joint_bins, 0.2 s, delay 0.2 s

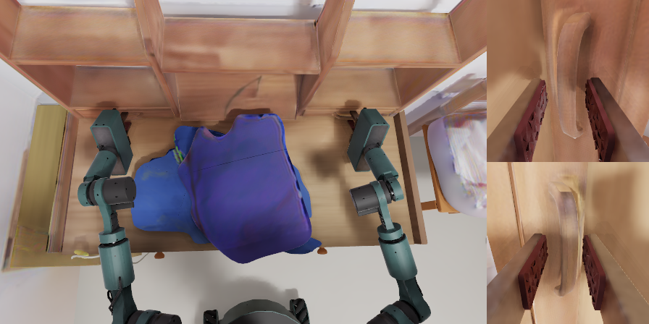R joints 160 -109 78 77 -32 -57 -66, 844 -314 35, 83 -7 -56, -56 5 -83, 22. L joints -148 -114 89 -91 18 53 -83, 901 331 38, 82 -7 -57, 57 -4 82, 23. Base. Camera 562 62 788, 24 -6 -97, -11 -99 3

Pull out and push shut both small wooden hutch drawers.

116 123 121 158 125 109 119 65 140 121 136 93 132 151 137 67 128 128 128
